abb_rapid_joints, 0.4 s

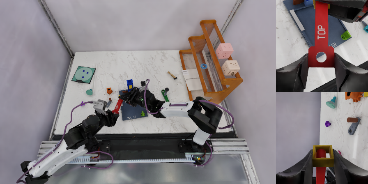R joints 56 99 49 34 6 75, 256 123 156, 60 75 -26, 5 -37 -93, 31. L joints -53 12 21 -31 -21 -27, 156 170 149, 80 -48 -36, -38 -87 31, 41. Camera -167 28 953, 50 0 -87, -1 -100 -1
T_ROB_R: MoveAbsJ [56.3,99.0,49.2,33.9,6.1,74.7], vmax, fine, tool0;
T_ROB_R: g_MoveTo 30.6;
T_ROB_L: MoveAbsJ [-53.4,11.9,21.2,-31.5,-21.2,-27.3], vmax, fine, tool0;
T_ROB_L: g_MoveTo 41.0;

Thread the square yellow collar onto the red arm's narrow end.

T_ROB_R: MoveAbsJ [58.2,98.7,48.3,34.8,8.1,75.3], vmax, fine, tool0;
T_ROB_R: g_MoveTo 0.0;
T_ROB_L: g_MoveTo 0.0;
